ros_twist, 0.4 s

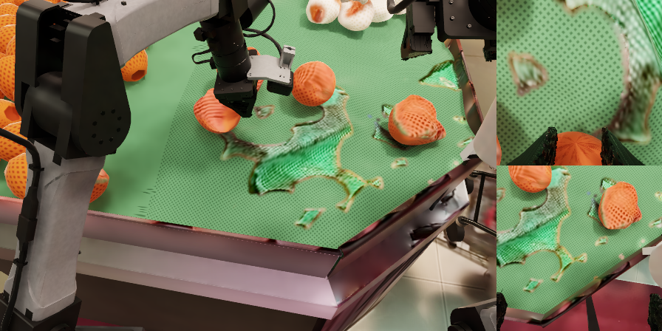R 277 -221 311, 49 1 -87, -2 -100 -2, 94. L 412 25 99, 7 -17 -98, -99 8 -9, 32. Camera -84 -8 559, 61 4 -79, 3 -100 -3

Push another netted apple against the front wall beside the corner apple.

right_twist: {linear: {x: 0.000, y: 0.000, z: 0.000}, angular: {x: 0.00, y: 0.00, z: 0.00}}
right_gripper: {position: 0.094}
left_twist: {linear: {x: 0.011, y: 0.112, z: 0.030}, angular: {x: -0.02, y: 0.00, z: 0.00}}
left_gripper: {position: 0.032}
